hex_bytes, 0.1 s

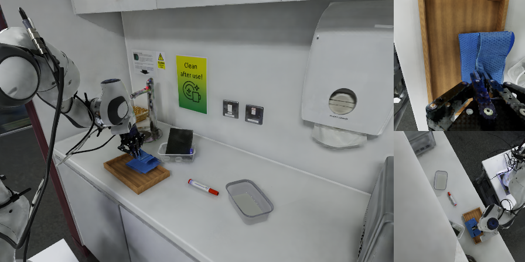R -267 526 854, 11 98 13, 66 -17 73, 8. Camera 604, -1 44 90, 100 2 0

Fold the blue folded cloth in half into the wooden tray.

8047A1821800800800FFE
